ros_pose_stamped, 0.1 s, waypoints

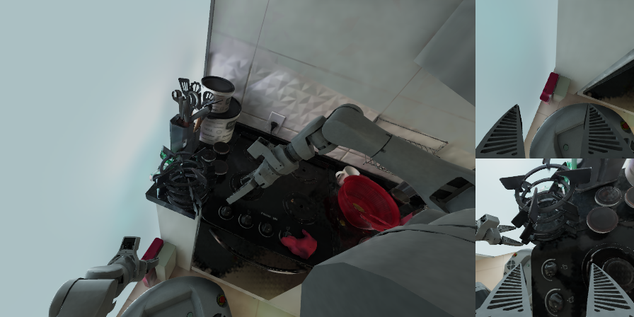R 382 -272 110, 20 40 -89, 62 -76 -20, 119. L 349 80 -183, 40 -14 -90, -34 -94 0, 119. Base. Head -26 48. Camera 60 -1 662, 59 -42 -69, -38 -90 22
right_pose: {position: {x: 0.3819, y: -0.2725, z: 0.1097}, orientation: {x: -0.923, y: -0.307, z: -0.164, w: 0.164}}
right_gripper: {position: 0.1190}
left_pose: {position: {x: 0.3490, y: 0.0796, z: -0.1831}, orientation: {x: 0.961, y: -0.168, z: 0.215, w: 0.038}}
left_gripper: {position: 0.1190}
base: {forward: 0.0000, left: 0.0000, turn_left: 0.000}
head: {pan: -0.450, tilt: 0.836}

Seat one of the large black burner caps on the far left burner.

right_pose: {position: {x: 0.4735, y: -0.2895, z: 0.0993}, orientation: {x: -0.897, y: -0.317, z: -0.252, w: 0.179}}
right_gripper: {position: 0.1189}
left_pose: {position: {x: 0.3489, y: 0.0796, z: -0.1833}, orientation: {x: 0.962, y: -0.168, z: 0.214, w: 0.039}}
left_gripper: {position: 0.1189}
base: {forward: -0.0006, left: 0.0003, turn_left: -0.001}
